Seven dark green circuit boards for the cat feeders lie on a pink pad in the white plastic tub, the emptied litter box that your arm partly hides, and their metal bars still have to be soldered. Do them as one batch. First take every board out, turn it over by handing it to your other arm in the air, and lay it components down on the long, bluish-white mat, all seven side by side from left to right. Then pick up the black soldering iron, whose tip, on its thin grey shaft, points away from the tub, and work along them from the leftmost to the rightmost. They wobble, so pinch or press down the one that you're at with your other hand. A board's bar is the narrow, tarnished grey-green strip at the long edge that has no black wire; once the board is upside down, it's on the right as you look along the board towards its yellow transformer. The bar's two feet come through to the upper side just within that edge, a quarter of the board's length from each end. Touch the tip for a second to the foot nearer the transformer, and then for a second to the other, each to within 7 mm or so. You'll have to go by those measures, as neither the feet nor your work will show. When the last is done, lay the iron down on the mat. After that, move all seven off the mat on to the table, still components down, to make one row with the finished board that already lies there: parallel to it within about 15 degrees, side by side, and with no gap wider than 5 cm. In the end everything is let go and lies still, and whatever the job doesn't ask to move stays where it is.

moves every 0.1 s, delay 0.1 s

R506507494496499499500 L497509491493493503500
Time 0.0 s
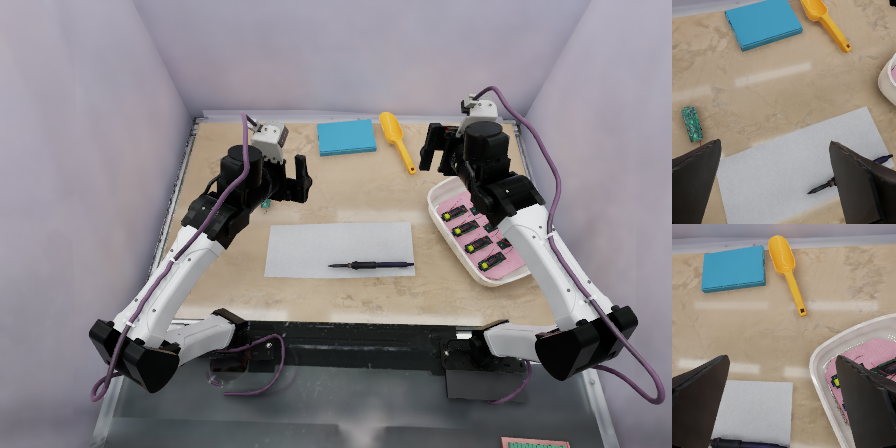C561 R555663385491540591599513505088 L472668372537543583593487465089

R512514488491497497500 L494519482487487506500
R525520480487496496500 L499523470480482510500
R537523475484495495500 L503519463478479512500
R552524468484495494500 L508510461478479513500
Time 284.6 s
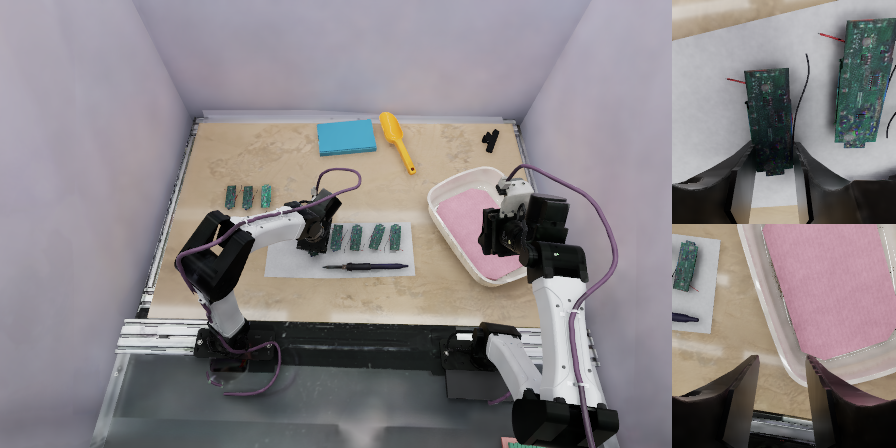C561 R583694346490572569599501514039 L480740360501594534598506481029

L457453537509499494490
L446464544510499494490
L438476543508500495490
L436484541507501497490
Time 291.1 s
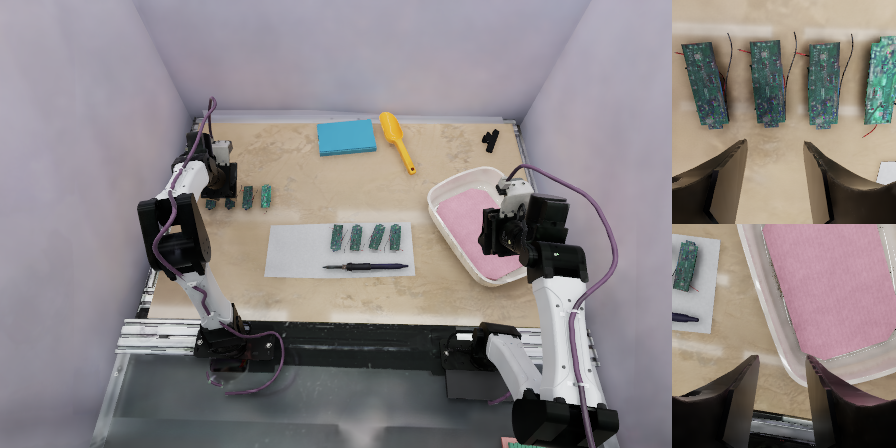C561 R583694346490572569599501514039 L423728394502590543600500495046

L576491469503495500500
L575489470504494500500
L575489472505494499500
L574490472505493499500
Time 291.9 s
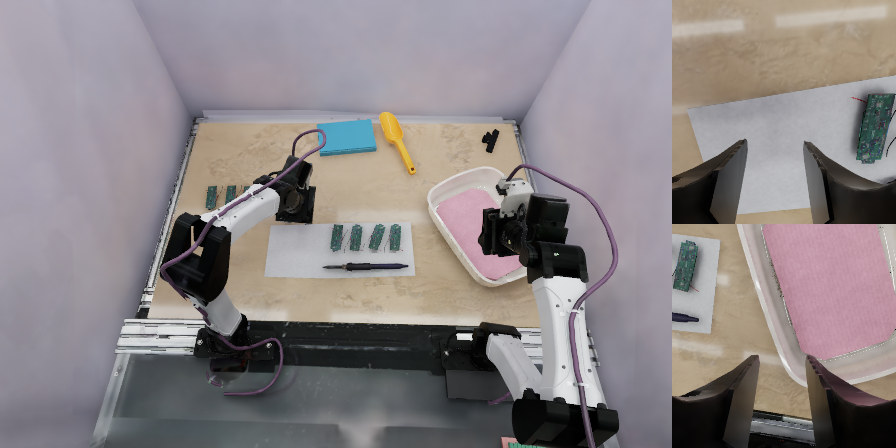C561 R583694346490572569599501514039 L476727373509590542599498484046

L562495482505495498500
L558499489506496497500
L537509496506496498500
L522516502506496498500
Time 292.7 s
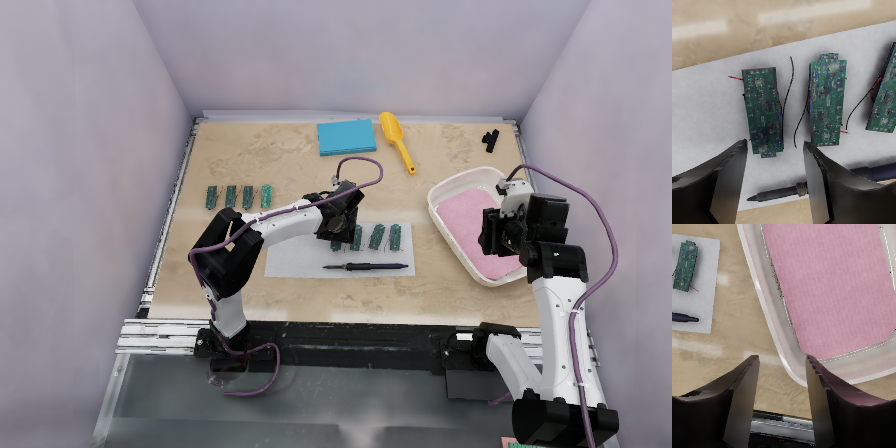C561 R583694346490572569599501514039 L498734365512590541598496480046

L497501503504496501500
L497499503505496501500
L496500503504496501500
L496500503504496501500
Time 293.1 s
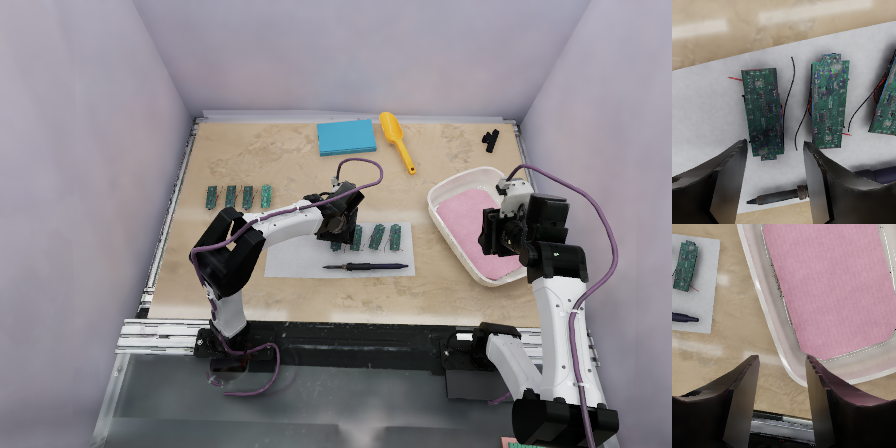C561 R583694346490572569599501514039 L498734366512590541598496480046

L497499502504496500500
L498498501503497500500
L500496501
L501494502
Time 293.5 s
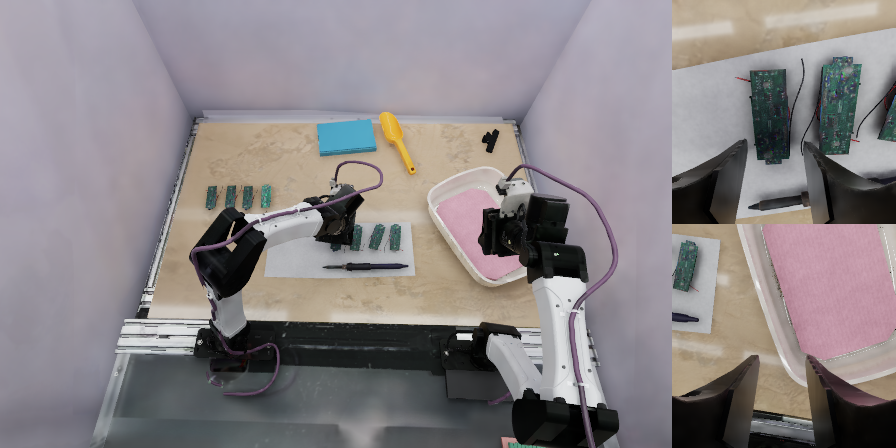C561 R583694346490572569599501514039 L497736366509589544599498483046

L501494502
L501495501
L501495501
L501496501
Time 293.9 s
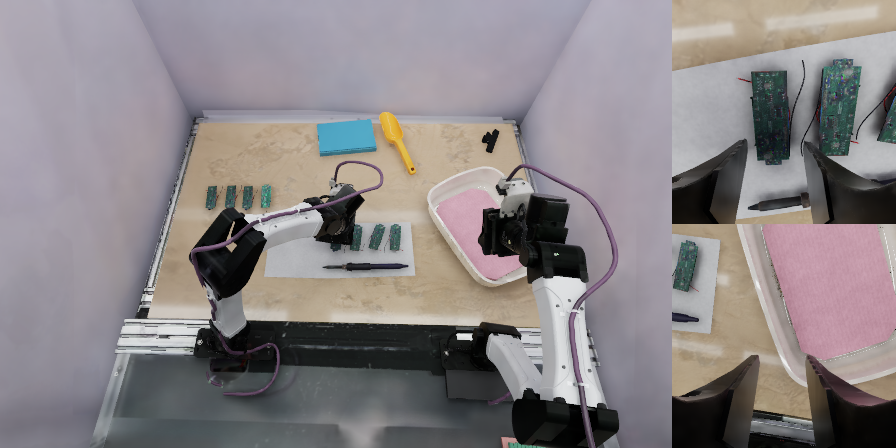C561 R583694346490572569599501514039 L497735366509589545599498484046

L501498500
hold
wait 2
L500506499498500501507
L500512497497500502507
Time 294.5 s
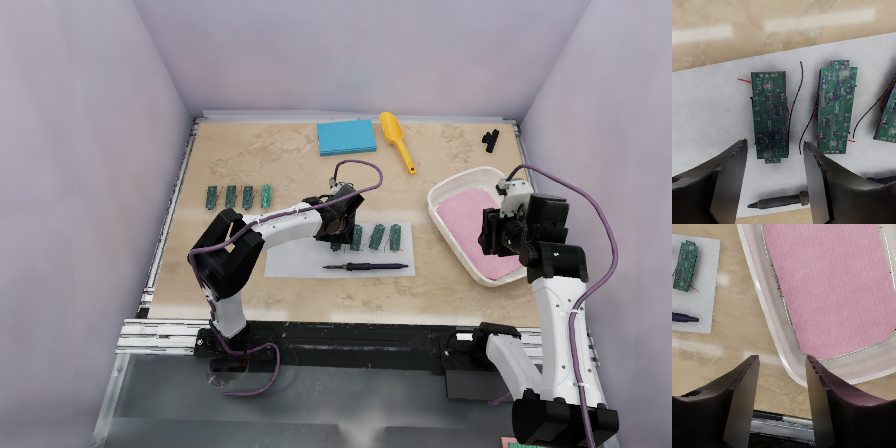C561 R583694346490572569599501514039 L497734366510589545599498484047

L499517496496500504505
L498522495495499505500
L497524495494499505500
L497522495495500505500
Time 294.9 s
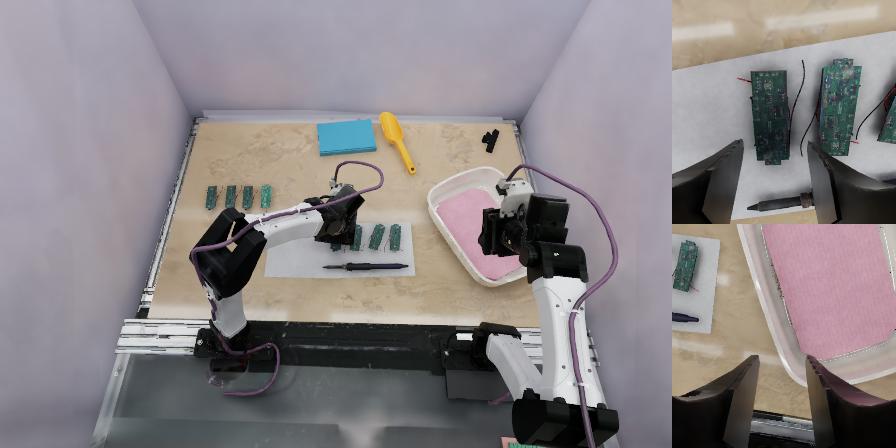C561 R583694346490572569599501514039 L496737366508590543599499484053

L498516497496500504500
L499513497497500503500
L499512497497500503500
L499511498498500503500
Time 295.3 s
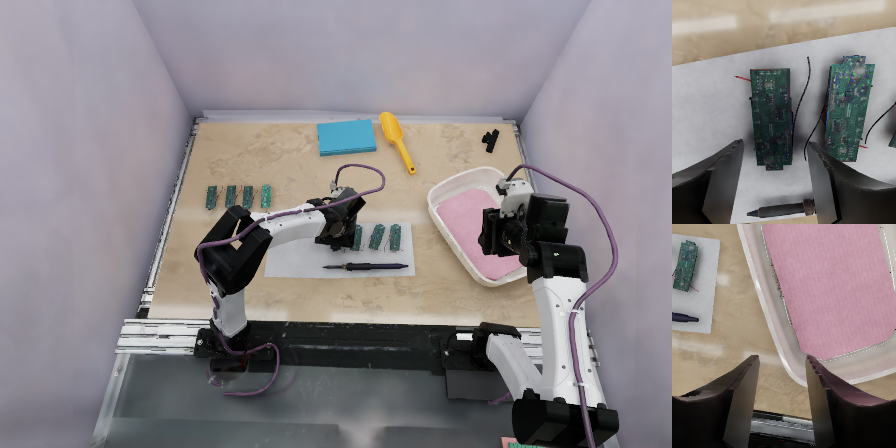C561 R583694346490572569599501514039 L496739365507591542599500484053

L499510498498500503500
L499510498498500502500
L499510498498500502500
L499509498498500502500
L500505499
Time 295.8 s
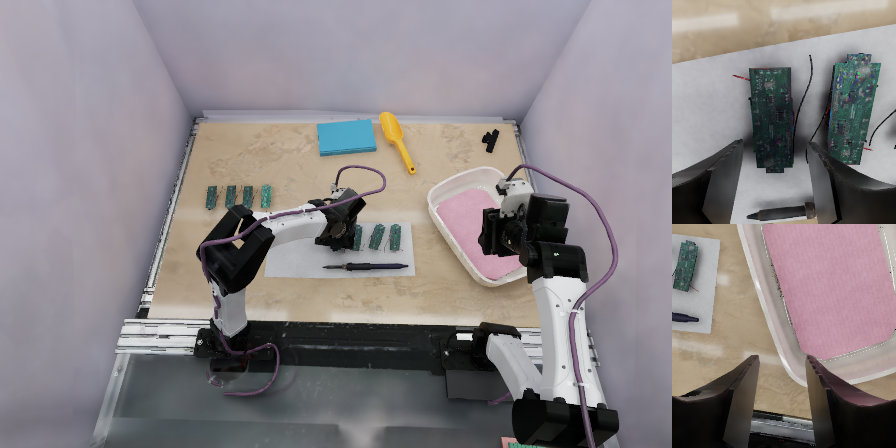C561 R583694346490572569599501514039 L496741365505591541599501484053

hold
hold
L500501500500500500461
L500501500499500500461
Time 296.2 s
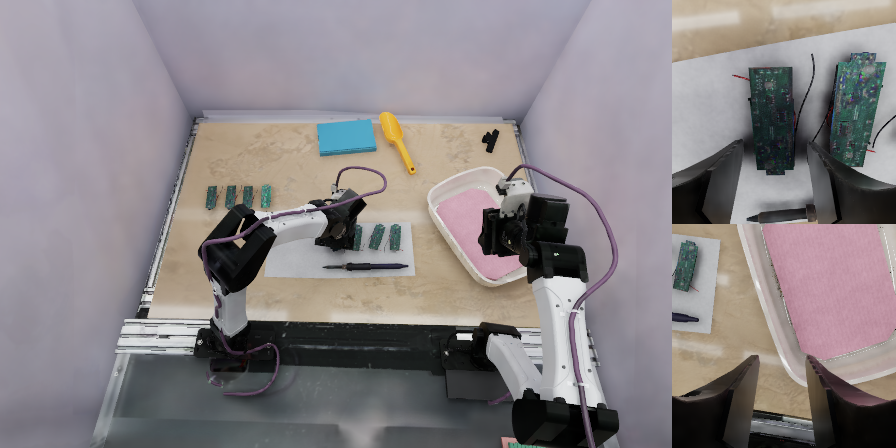C561 R583694346490572569599501514039 L496741365505591541599501484043

L499501500499500501472
L499501500499500501487
L499501500499500501487
L499501500499500500487
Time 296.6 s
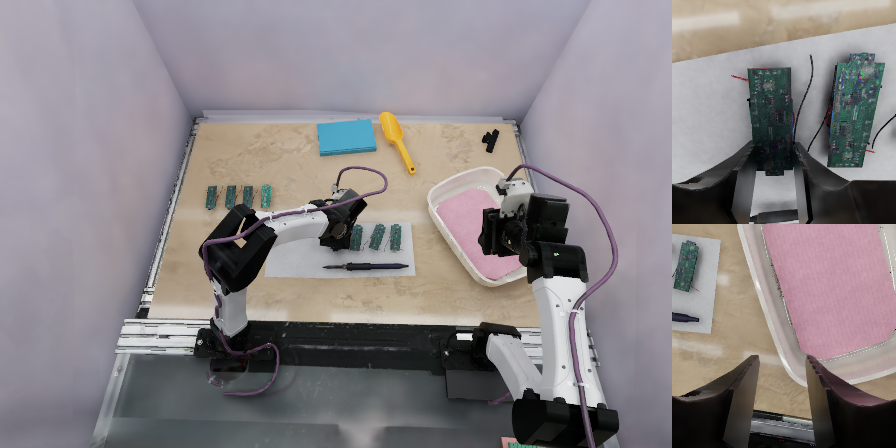C561 R583694346490572569599501514039 L496741365505591541599502484029

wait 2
L496498497498499501490
L494494494497499503490
L493480494497499503490
L492467494497499503490
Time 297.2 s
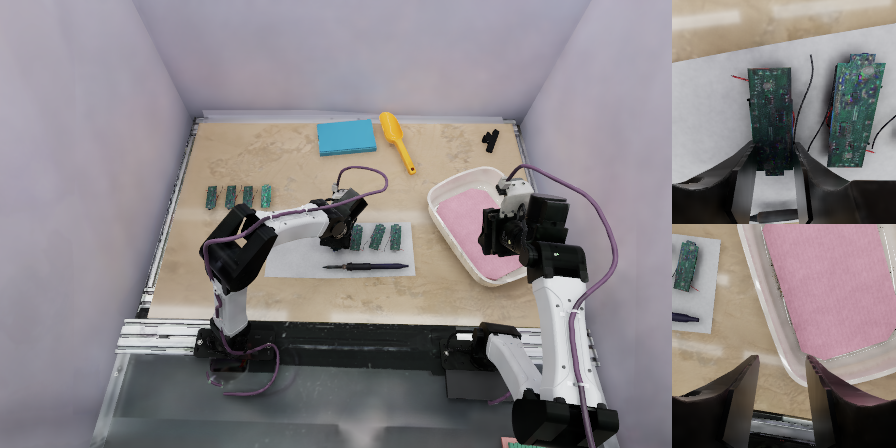C561 R583694346490572569599501514039 L496741364503592539599503484029

L483458512500498500490
L474452528503497497490
L456460546504496496490
L442468558505496496490
